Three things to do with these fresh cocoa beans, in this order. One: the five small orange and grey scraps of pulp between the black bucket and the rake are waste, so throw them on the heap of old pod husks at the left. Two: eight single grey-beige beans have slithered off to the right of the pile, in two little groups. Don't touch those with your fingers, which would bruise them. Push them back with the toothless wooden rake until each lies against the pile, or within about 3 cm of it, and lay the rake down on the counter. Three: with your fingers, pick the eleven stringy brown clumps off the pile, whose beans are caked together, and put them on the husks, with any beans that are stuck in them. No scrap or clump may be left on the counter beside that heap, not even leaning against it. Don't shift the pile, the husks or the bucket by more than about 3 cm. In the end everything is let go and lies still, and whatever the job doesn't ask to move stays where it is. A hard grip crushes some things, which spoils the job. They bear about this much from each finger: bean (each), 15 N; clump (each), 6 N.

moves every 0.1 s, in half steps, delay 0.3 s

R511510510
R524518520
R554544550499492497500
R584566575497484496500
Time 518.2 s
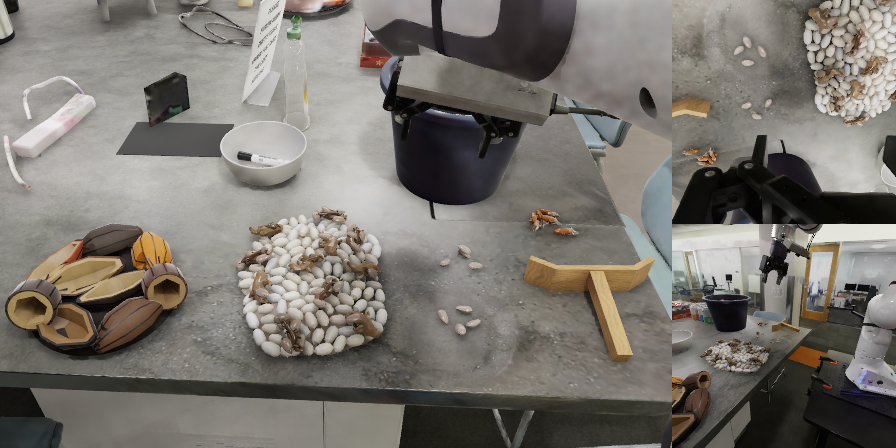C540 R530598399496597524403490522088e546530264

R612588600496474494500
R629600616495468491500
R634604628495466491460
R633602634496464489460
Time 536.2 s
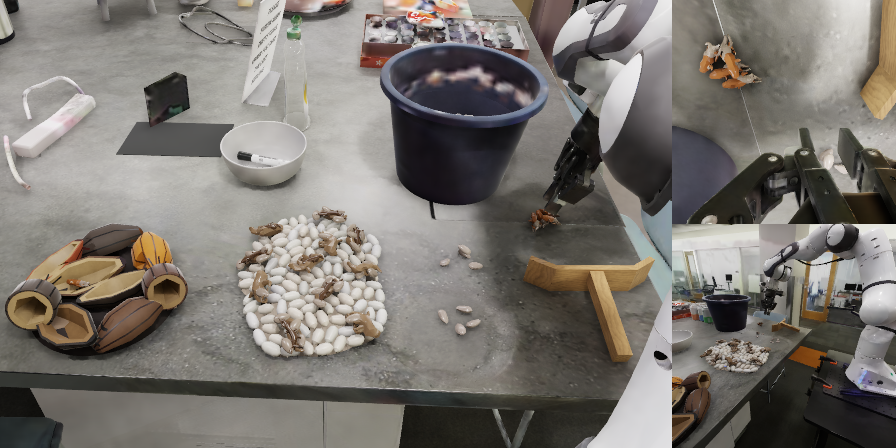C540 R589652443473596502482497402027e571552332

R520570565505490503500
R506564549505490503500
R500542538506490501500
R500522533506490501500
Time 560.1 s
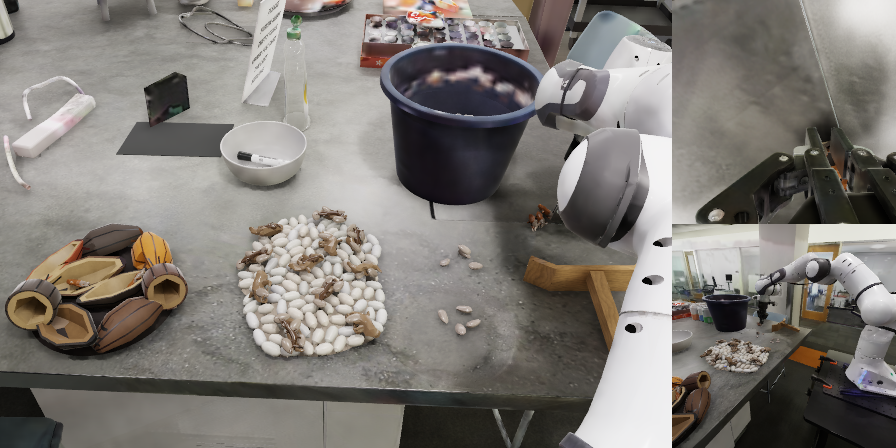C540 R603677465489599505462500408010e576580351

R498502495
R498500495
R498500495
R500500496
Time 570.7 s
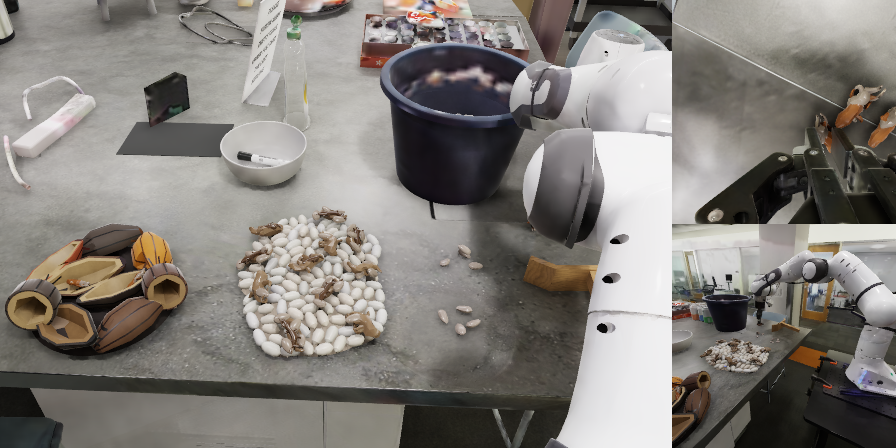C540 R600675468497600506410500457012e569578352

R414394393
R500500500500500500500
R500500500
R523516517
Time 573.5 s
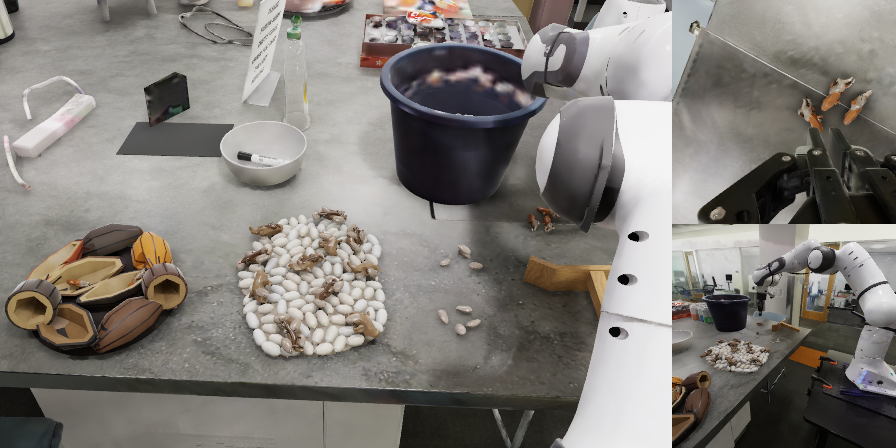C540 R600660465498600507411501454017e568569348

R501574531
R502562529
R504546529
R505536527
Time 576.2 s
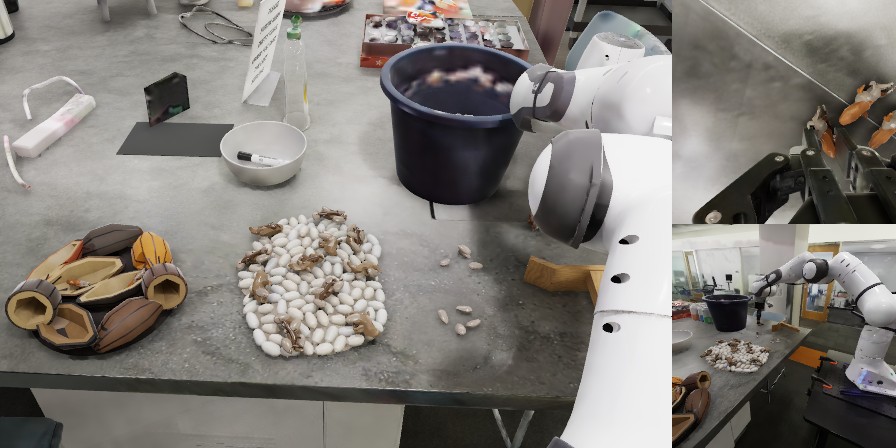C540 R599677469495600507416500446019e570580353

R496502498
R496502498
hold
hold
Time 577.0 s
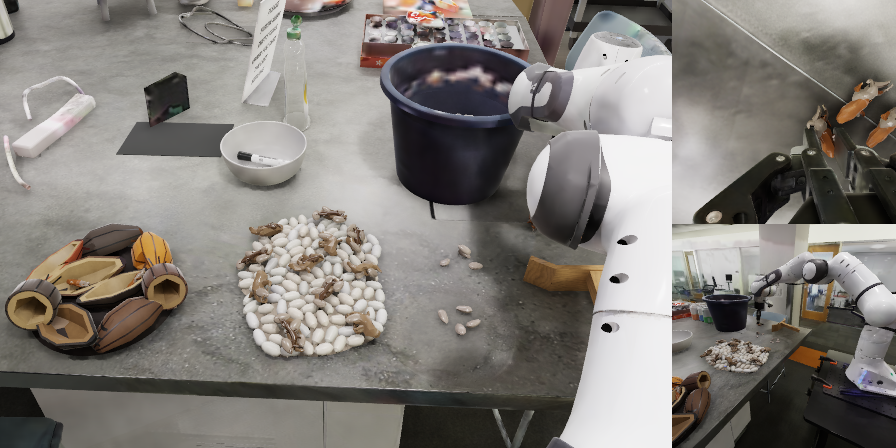C540 R598677469495600507416500445019e570580353

R501502498500502500483
R501502498500502500483
hold
hold
hold
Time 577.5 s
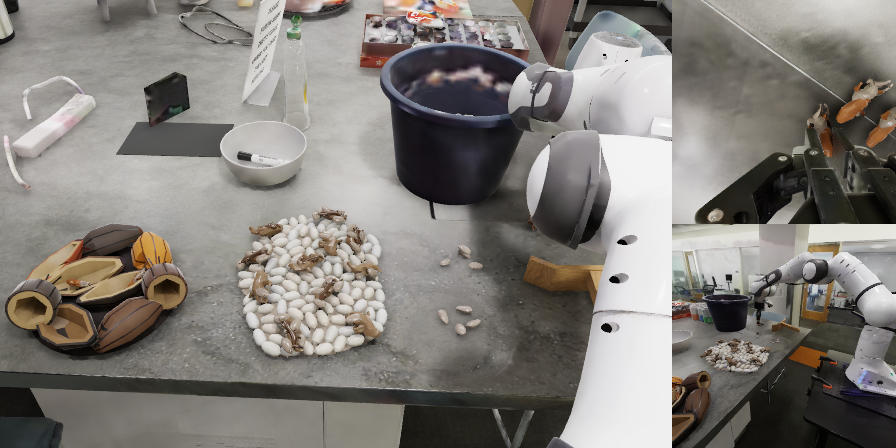C540 R598677469495600507416500446016e570580353

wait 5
R507484494
R511468492
R518422480
R524378467
R503356446
R476350424
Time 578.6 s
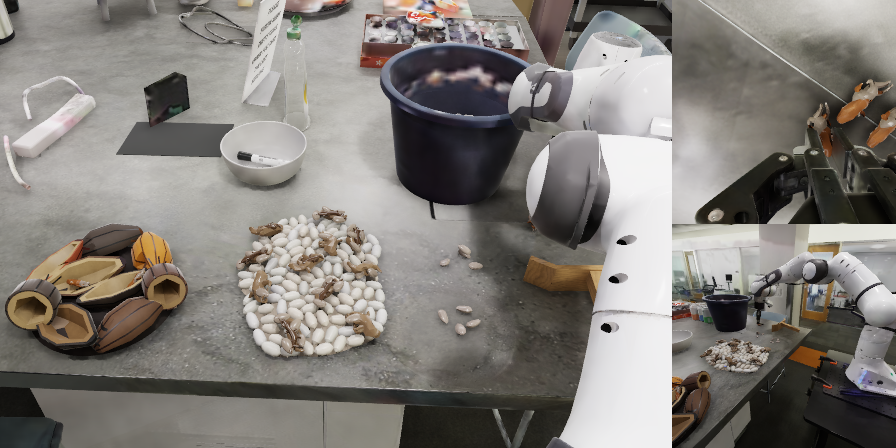C540 R599677469496600507416500446016e570579352

R423382395
R383414369
R343444359
R322458356503498504490
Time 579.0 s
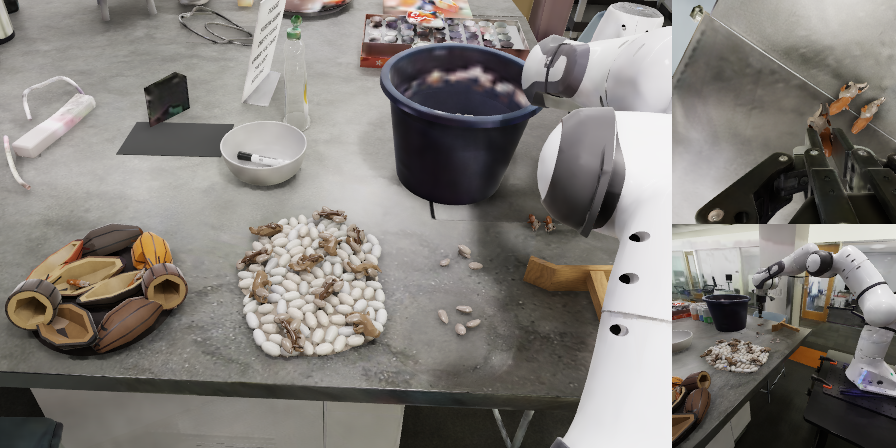C540 R600663465497600507415501447016e569570348

R312462364
R310462377
R310458397
R311458413506500501490
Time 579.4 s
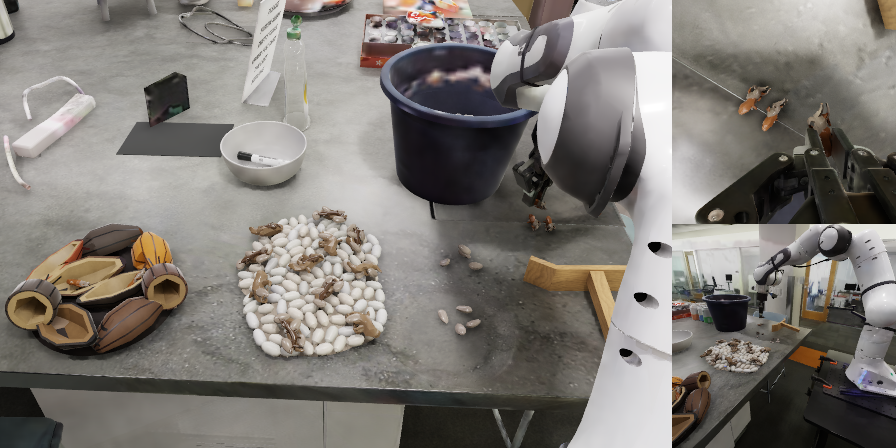C540 R580658450495600505416498446016e561552336

R312458429506500501490
R314460440508500502490
R314460454509498500490
R315462461509498500490
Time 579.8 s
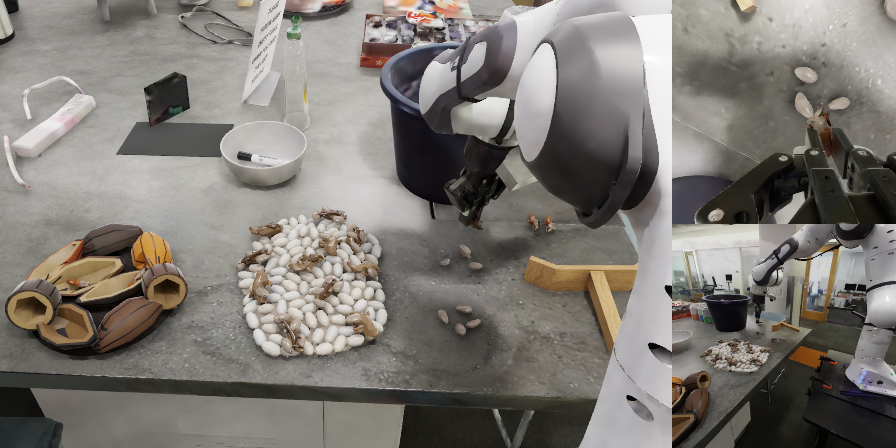C540 R550656436493600504416497447016e552542324

R315462470507498499490
R316462477507498499490
R317462484507500499490
R316462491509500500490
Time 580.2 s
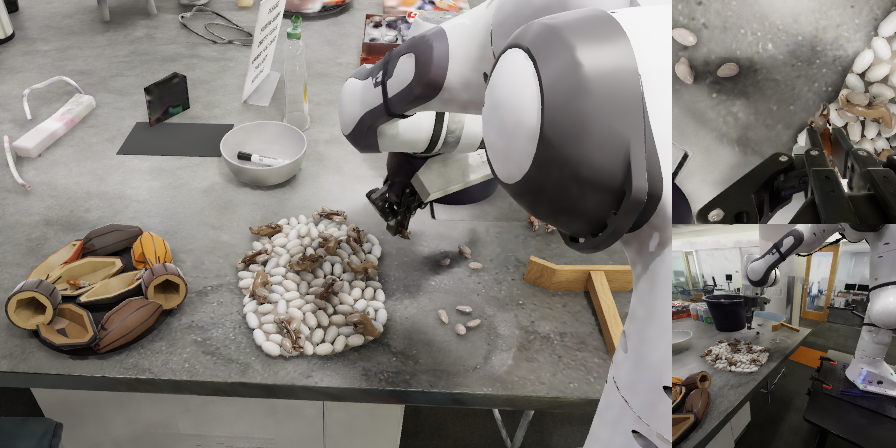C540 R520655428492600504416495447015e545539319

R311462497509500500490
R308466504507498499490
R303470509506498501490
R302474508
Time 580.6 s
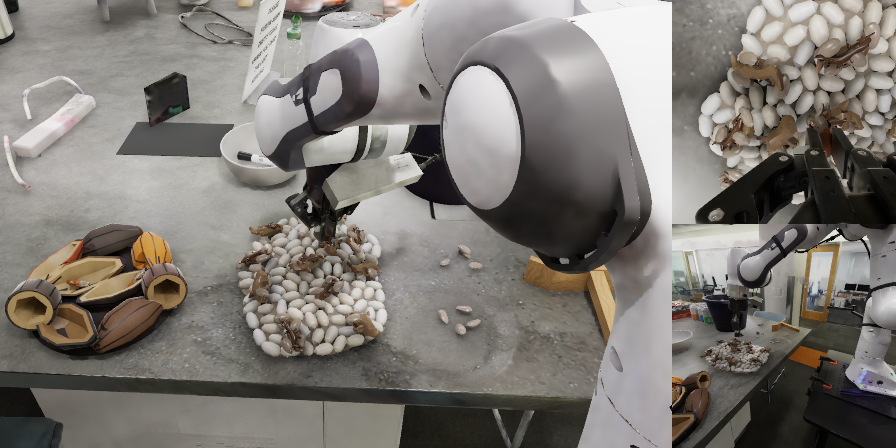C540 R491653422492600505415496447015e538539318

R302476508
R301474510
R298472511
R295472512502500501490
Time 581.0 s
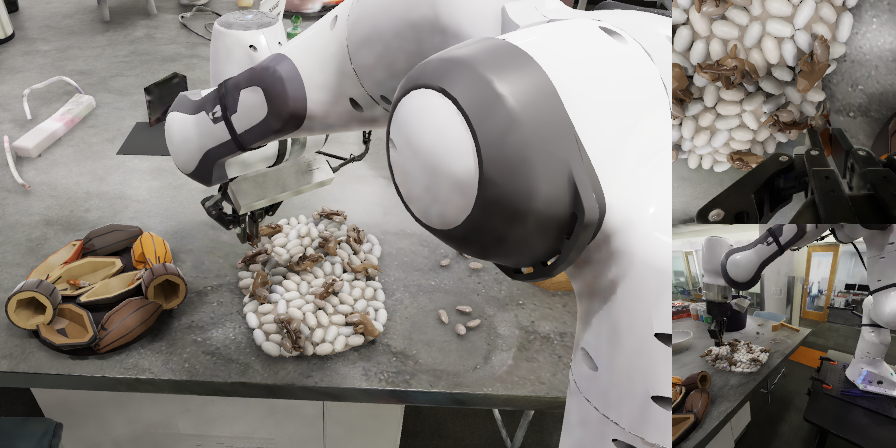C540 R462651418491599507416496446015e530542321

R306476512
R316478515
R354492519504500502490
R386504526
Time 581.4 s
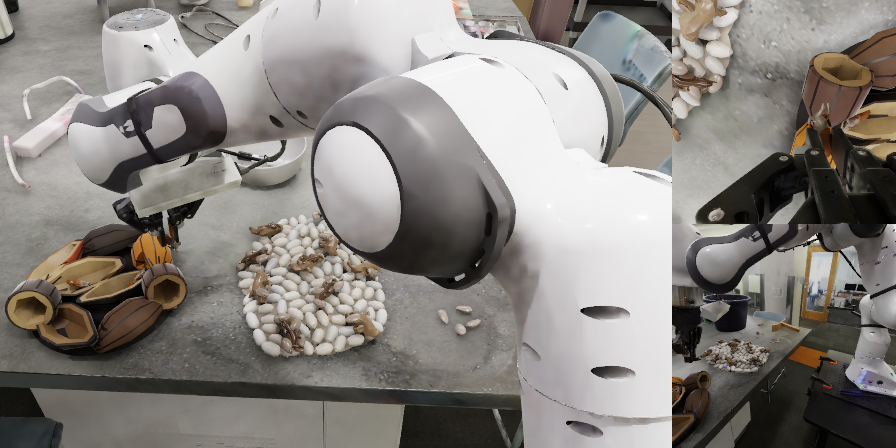C540 R432650415491599507416496446015e519550327

R423532528
R446552530
R467548528
R478538527
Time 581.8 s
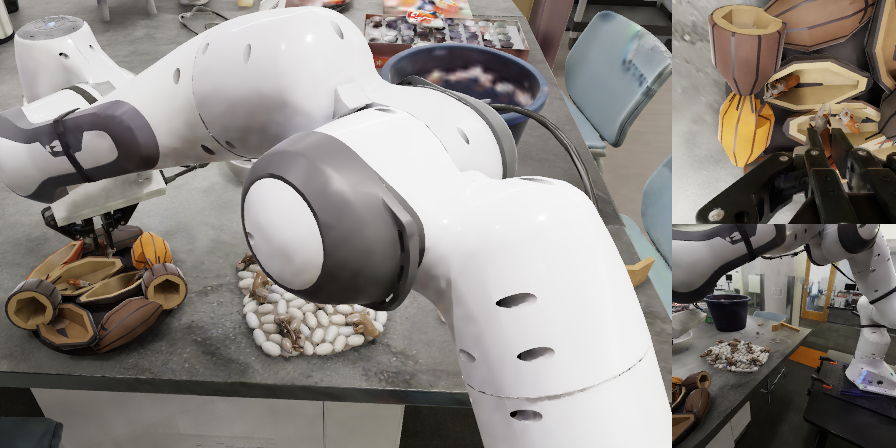C540 R411653412490599507416496445015e508562331

R483510527505502503490
R485486526507502503490
R486472524507500503521
R488466521507500503521
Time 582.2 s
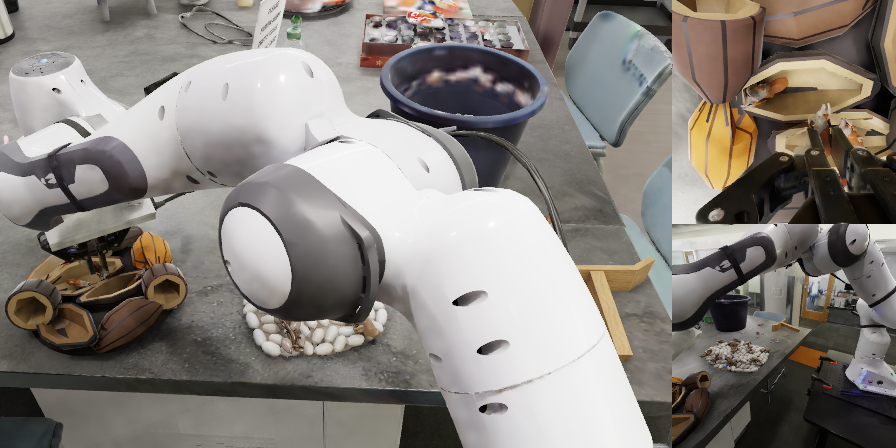C540 R407664413491599506416496446015e503569334

R489468519505500503521
R491470520505500503512
R493474514
R496484509
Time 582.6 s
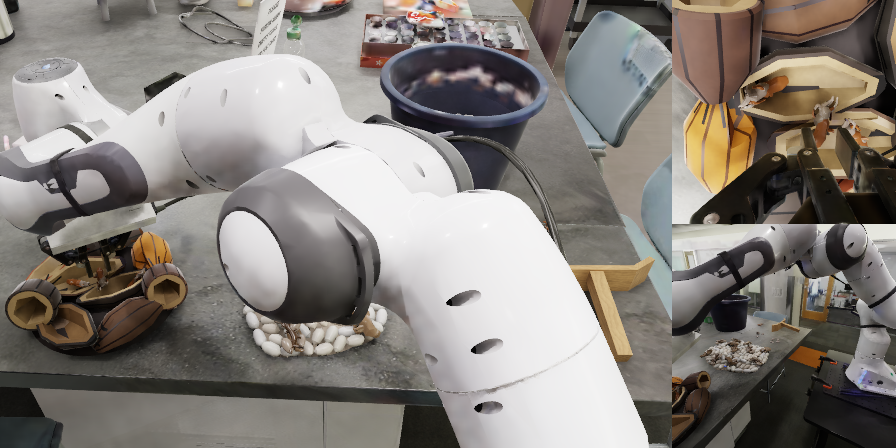C540 R406665414491599506416496446028e503571335

R499492502
hold
R503502495
R503502495
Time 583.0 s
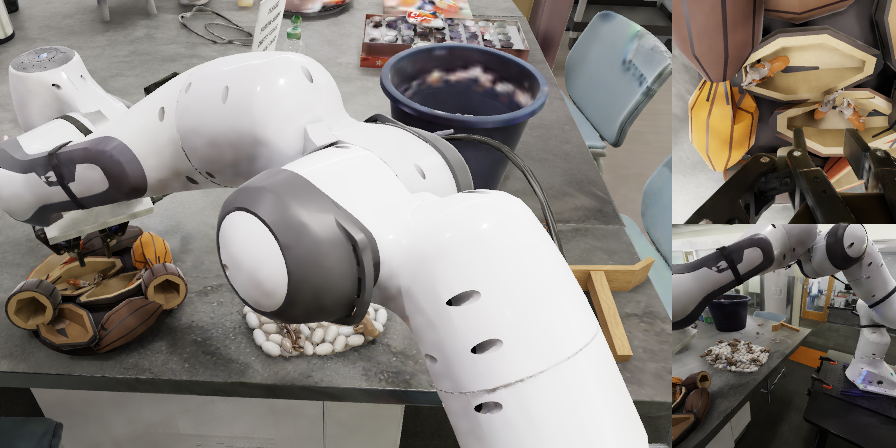C540 R405662416489599509416496446036e503571335

R502502496
hold
hold
hold
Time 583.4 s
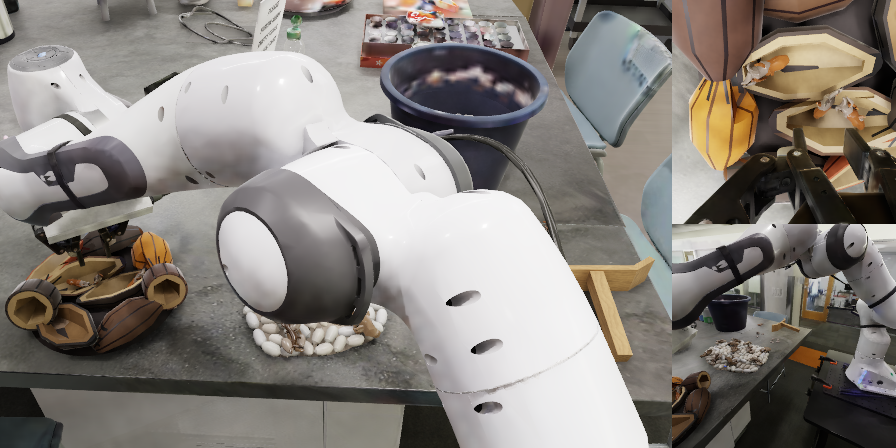C540 R405662416490599509416496446036e503571335

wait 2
R500482500
R502464501
R517430501
R532404502
R579410502498506499500
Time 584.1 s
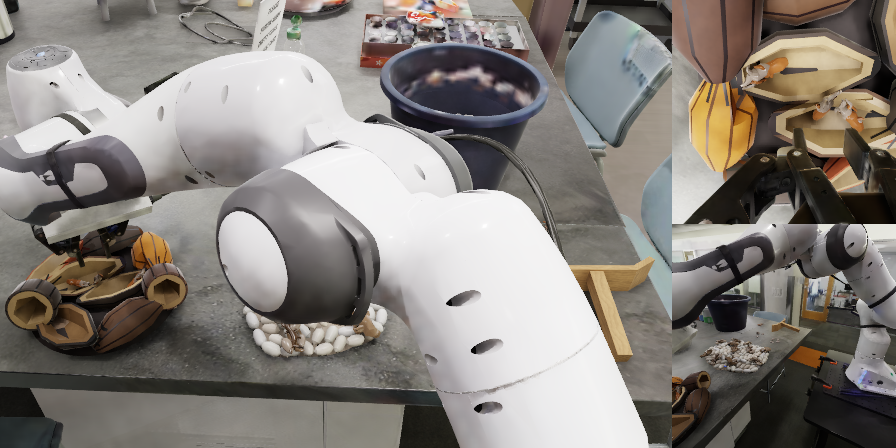C540 R405661416490599509416496446036e503570335

R619426501498510499500
R665460496496514498500
R696486489494516499500
R712502483493516501500
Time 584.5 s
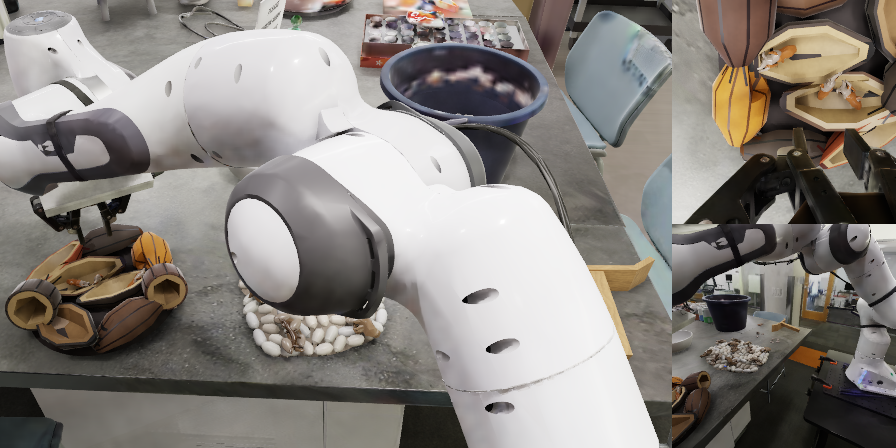C540 R409650419490599510415497448036e506566334

R718506479495514502500
R719506477496514503500
R719502477498514504500
R717500477498516504500
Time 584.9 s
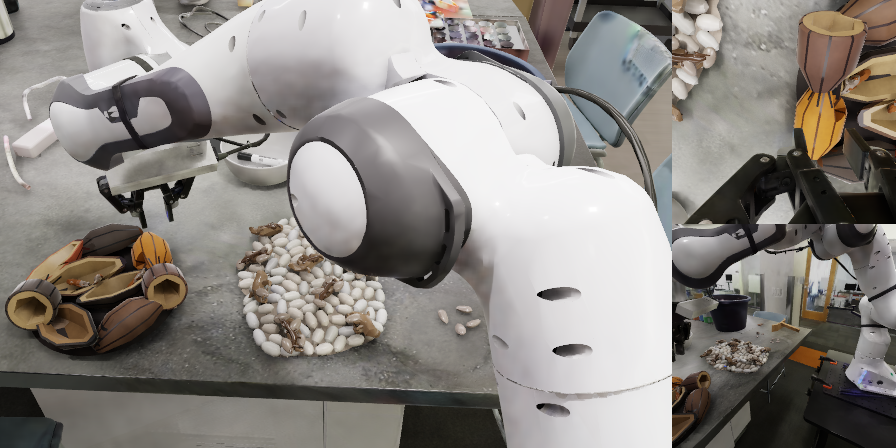C540 R434648423493599508410498457036e518554331

R714500478500516504500
R711500480500516504500
R707500483500516504500
R704500486500516504500
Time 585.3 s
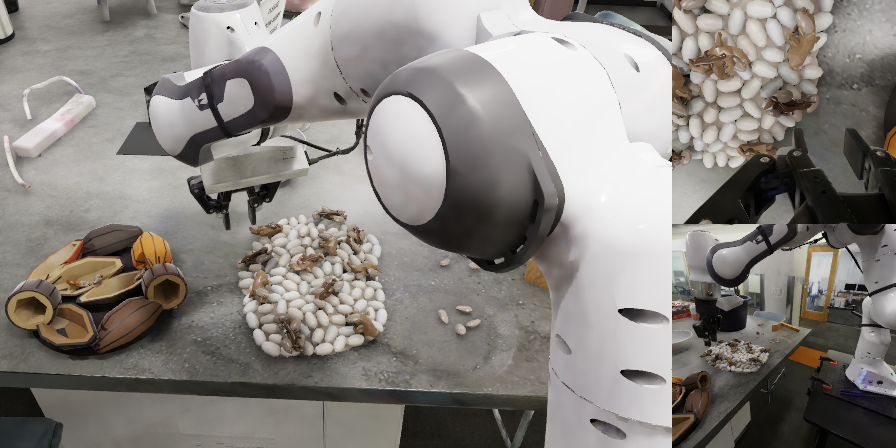C540 R466650425495600506406498466036e530545325

R699498490502516505500
R696498493503516504500
R693498499505516504500
R691500504505518504500
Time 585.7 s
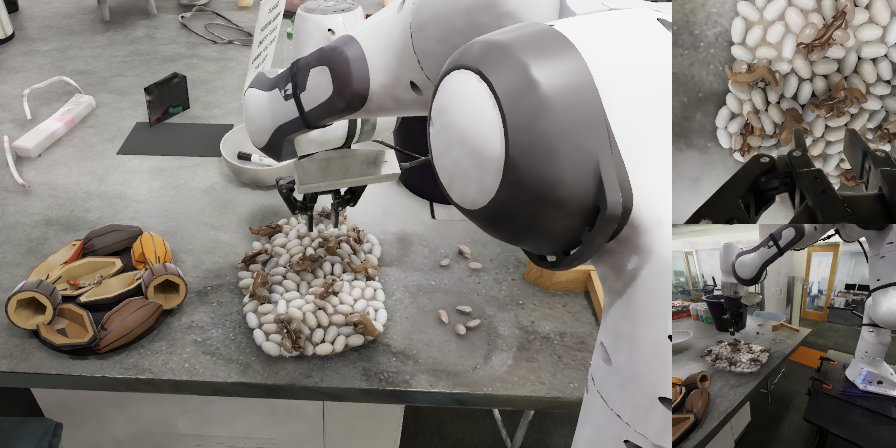C540 R497651425497600505403499475036e538539319

R690500510504520506500
R688500518504520506500
R687500526504520506500
R682502542505516504500
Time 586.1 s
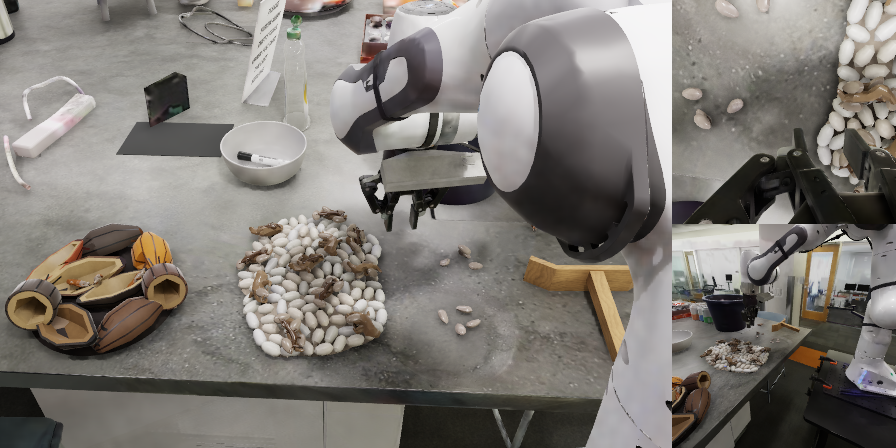C540 R528652428500600504401500486036e545537317

R677506557502512505500
R670510580502510505494
R666514598502508505494
R655514617502508505495
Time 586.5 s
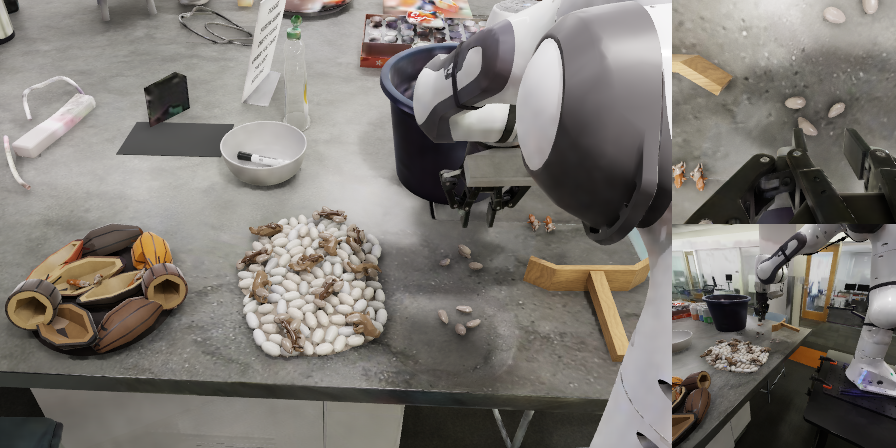C540 R558652431501600505400501497036e551538319

R645516628500510504500
R618522620500508504500
R594528611502506505500
R555548590502502505500
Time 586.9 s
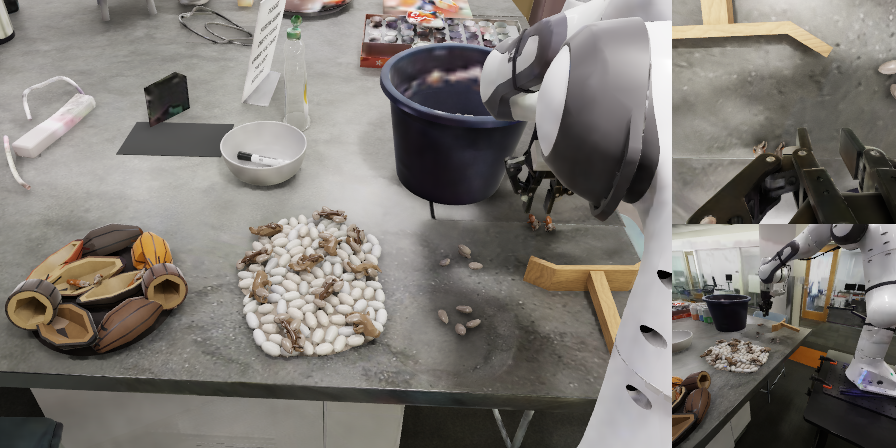C540 R584653442502600505400502504030e558545328

R529564574502500505500
R508564553502496505500
R499558539502496505500
R497532530504496506500
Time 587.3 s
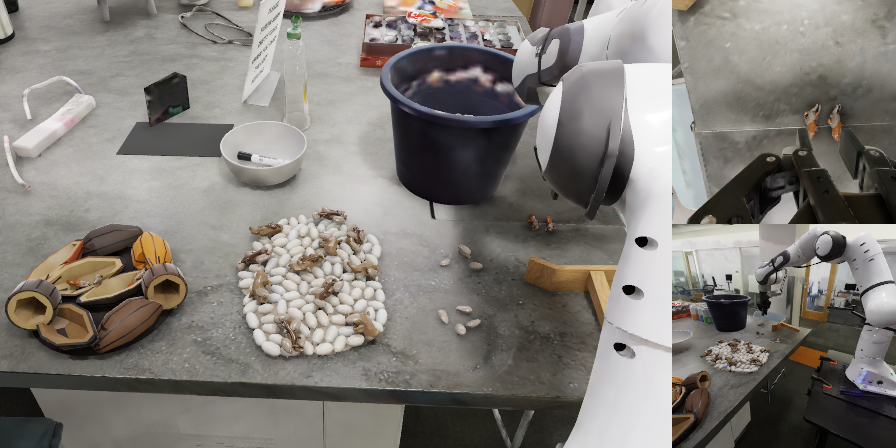C540 R598657455503600504400502509029e564558341

R496512522506498507500
R496498518506498505500
R498492514506496505500
R497492512505496504500
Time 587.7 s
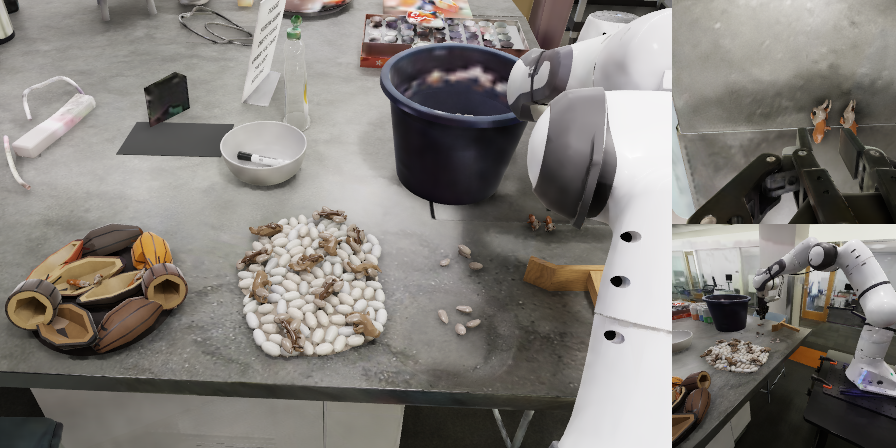C540 R599667459502600502400502509029e565565346

R498494510505496504500
R499498506
R503500504
R504502502
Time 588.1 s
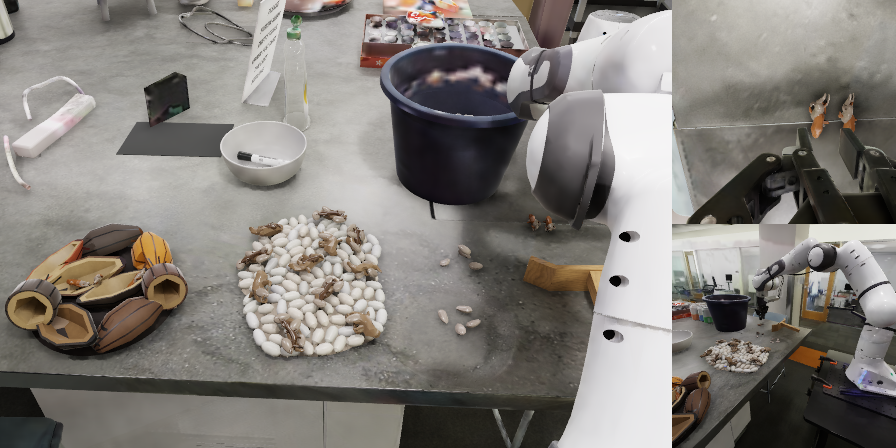C540 R598666460501600503400501509029e565566347

R504502502
hold
hold
hold
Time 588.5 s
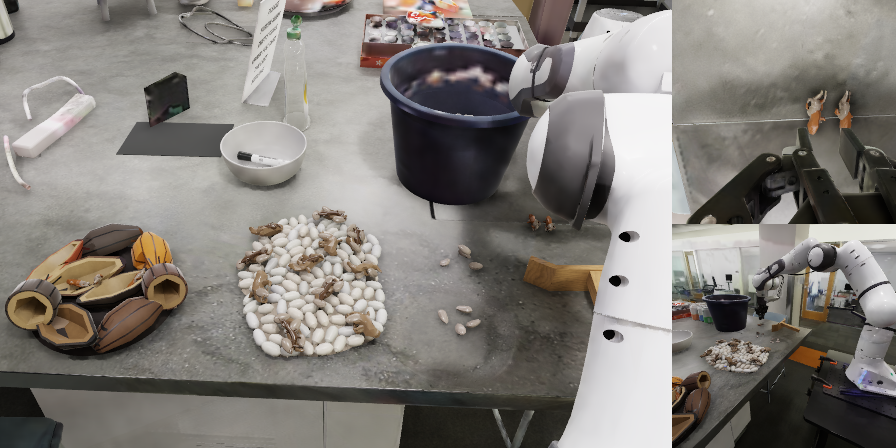C540 R598666461499600504400499508029e565566347

hold
hold
hold
hold
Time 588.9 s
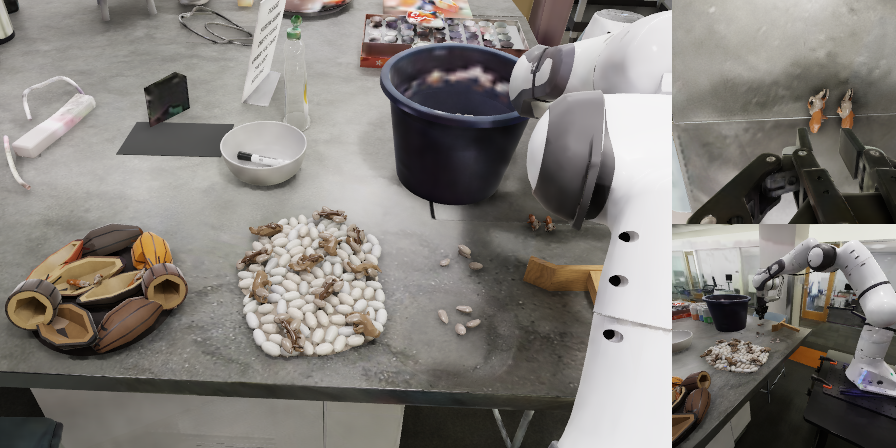C540 R598666461500600505400499508029e565566347

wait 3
R501512498
R502524501
R501540503
R501554503
R501550503
R501542503
R501532503
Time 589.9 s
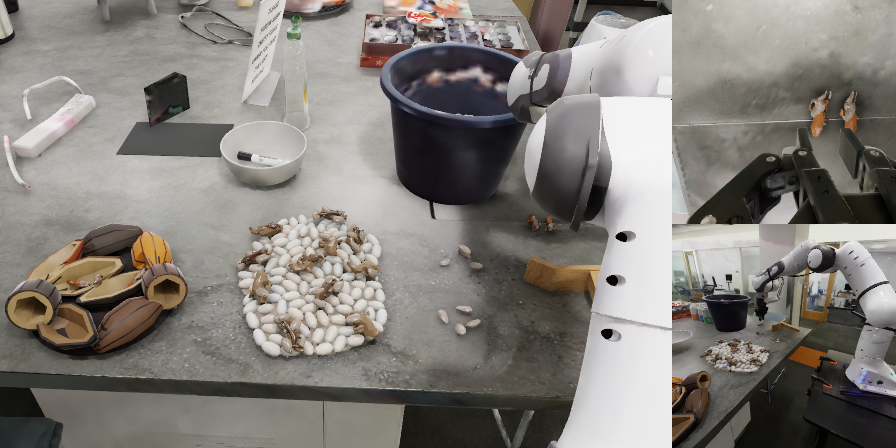C540 R598669461500600505400500507029e565568348

R500522504
R498512504
R498508504
R496504503
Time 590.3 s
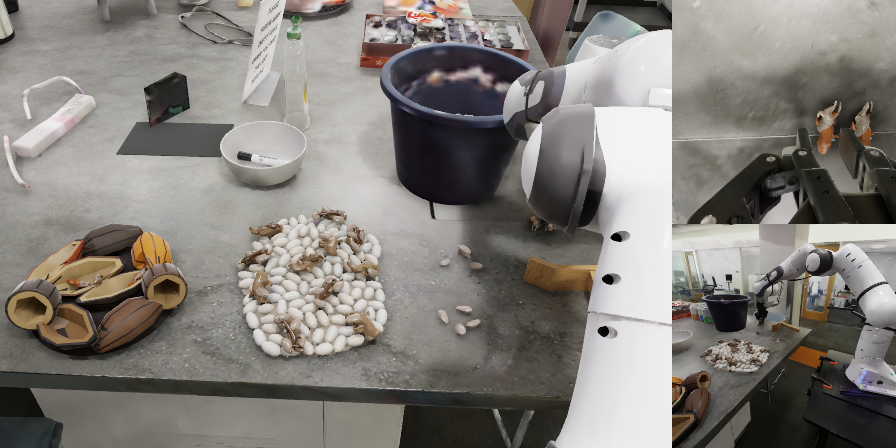C540 R599676461500600505400500508029e566571349

R496504503
R496504503499502502489
R496504503499502502489
R496502503500502500492
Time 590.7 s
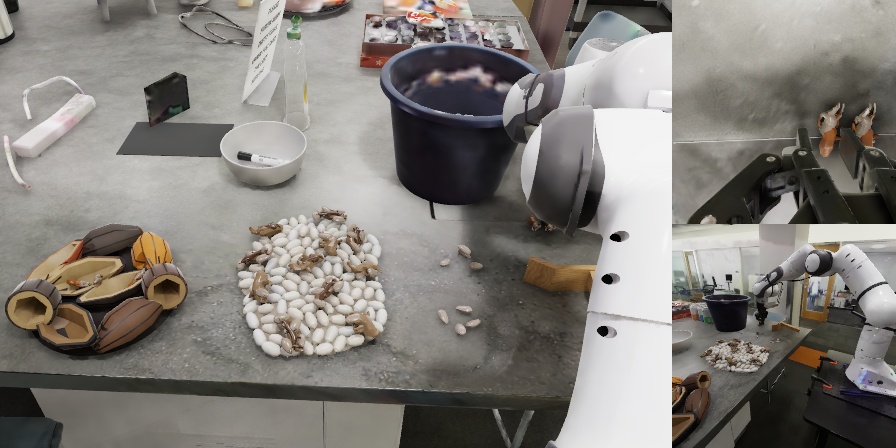C540 R599677461501600505400500508029e566571349

hold
hold
hold
hold
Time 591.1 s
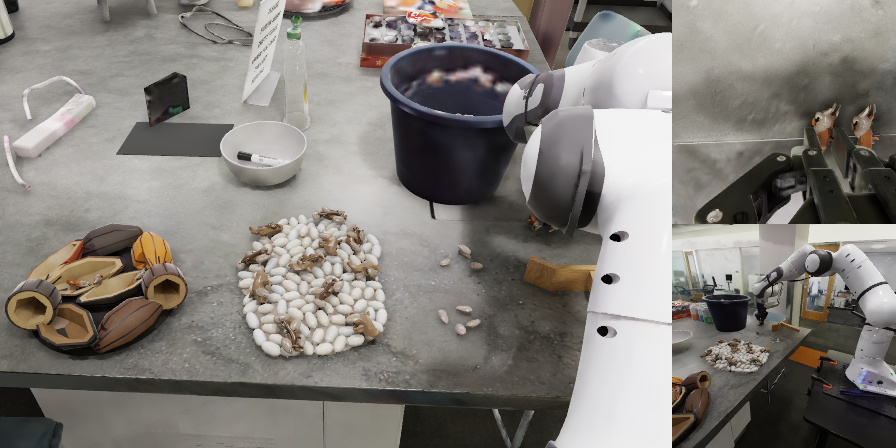C540 R599677461500600505400500508018e566571350

hold
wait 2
R500502500500500500481
R500502500500500500481
R501502498500500500484
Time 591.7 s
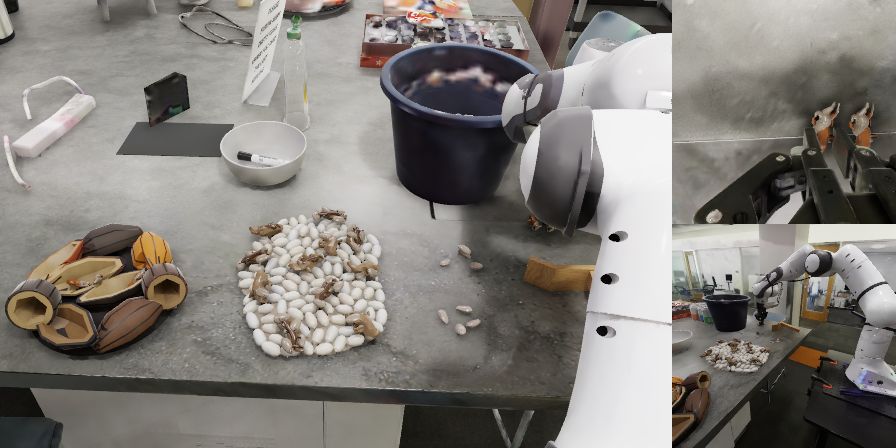C540 R598677462500600505400500508019e566571350

R501502498500500500488
R501502498500500500488
R501502498500500500488
hold
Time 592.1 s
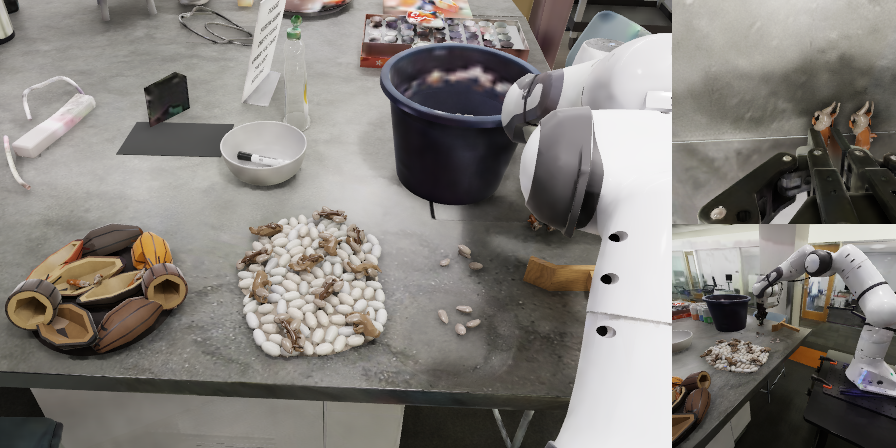C540 R598677462500600505400500509012e566571349

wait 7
R505484494
R509468491
R517424477
R525382465
R502360448
R474356428
R419388409496494500490
R374420392493494501490
R337450385492496498490
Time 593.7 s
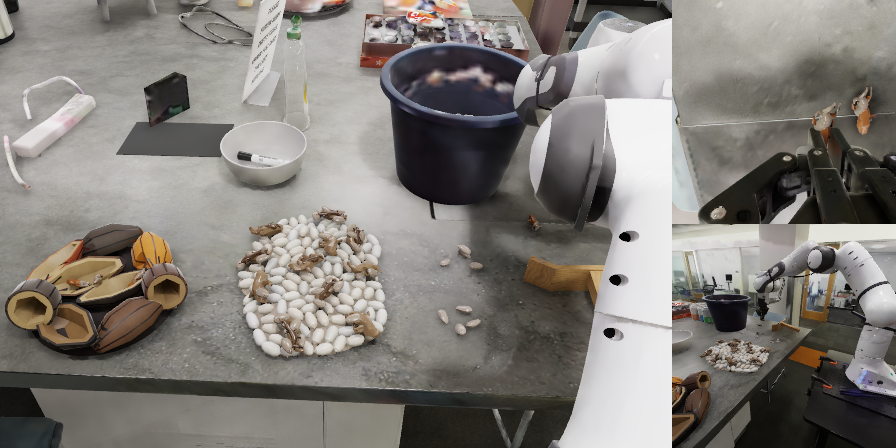C540 R601666461500600507401500510012e566566346

R321466387495498497490
R316472393
R321472397
R327470403499498497490
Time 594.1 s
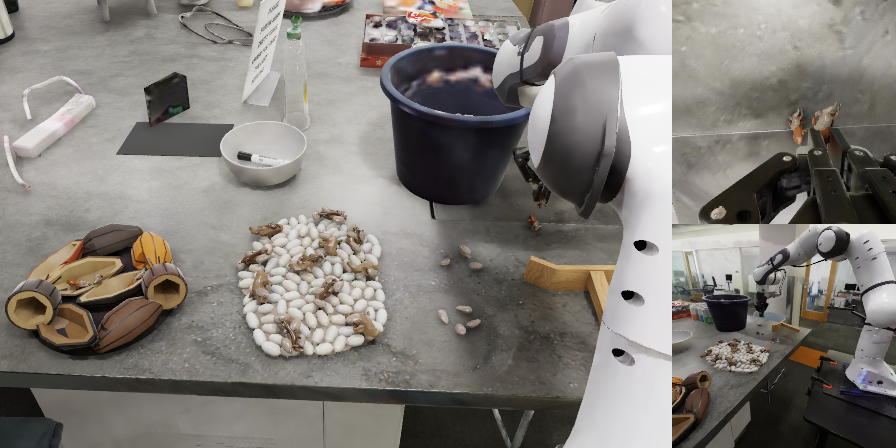C540 R583657452498600505400498508012e560553337

R333468410
R335468419
R334468426
R334470430500500496490
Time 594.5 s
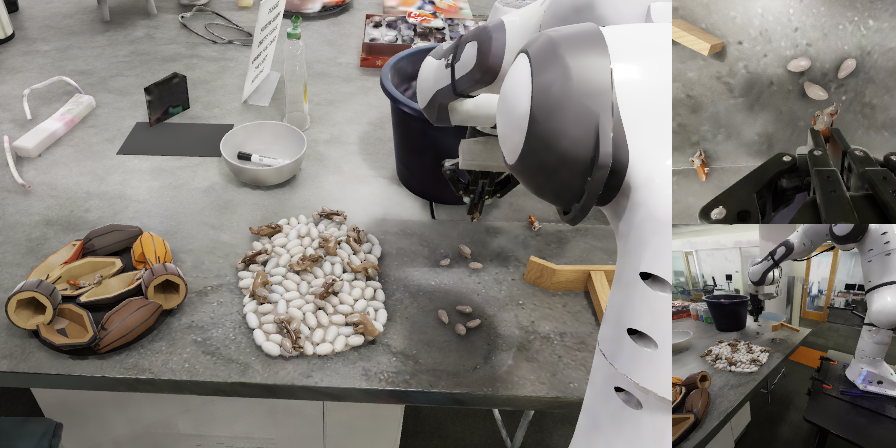C540 R553656441498600503400498507012e551545328

R334472435
R336472440
R339472444
R340472446500500496490
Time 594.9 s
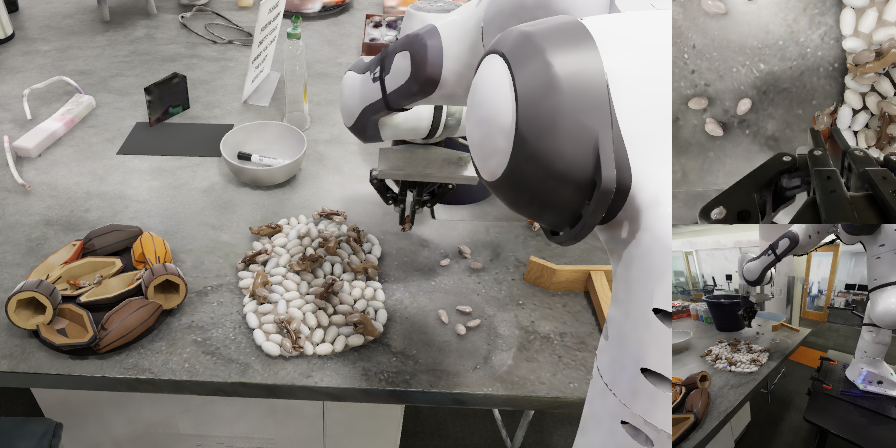C540 R524654432498600502400498506012e544541323

R341472449
R339470452
R336472458497500496490
R334476463
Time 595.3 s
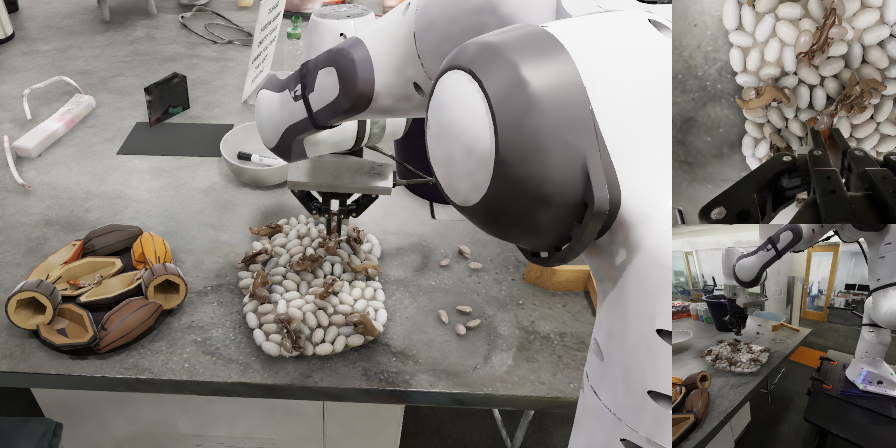C540 R495653424498600502400498505012e537540320

R332482471495500496490
R330484475496500494490
R327486478496502494490
R324486479496502494490
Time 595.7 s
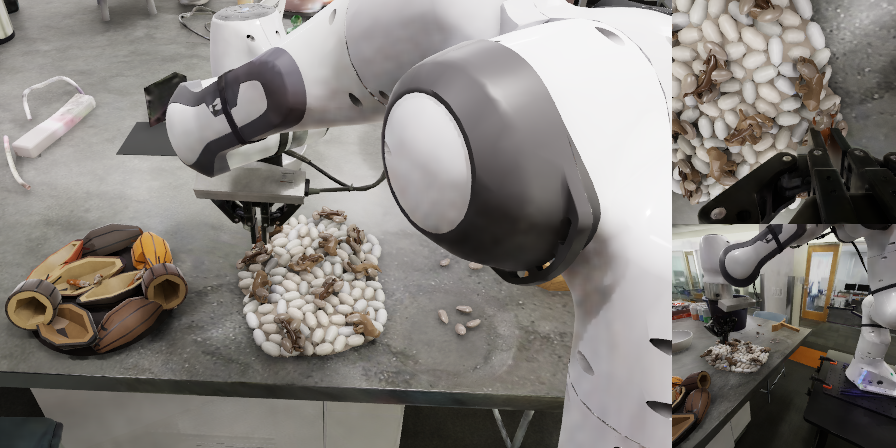C540 R467650416497600502400497504012e530542320

R322486478496502494490
R333490483
R343494485498500495490
R380508496
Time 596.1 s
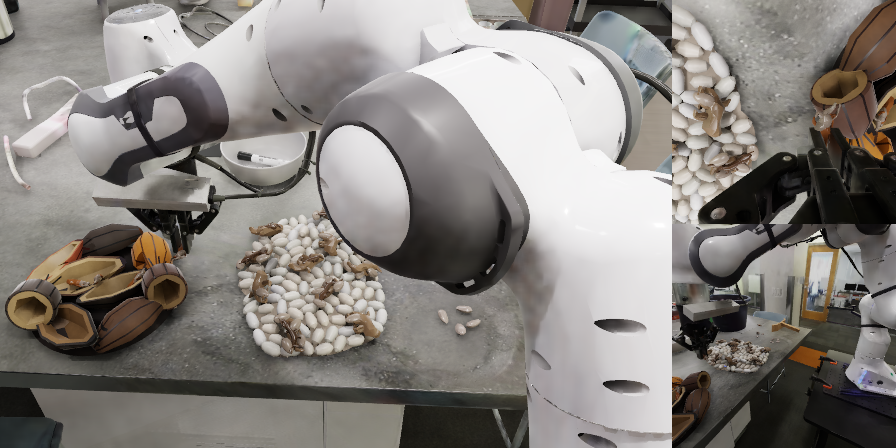C540 R439649409498600501400498504011e520548324

R411520502
R443546508
R462564511
R481562511
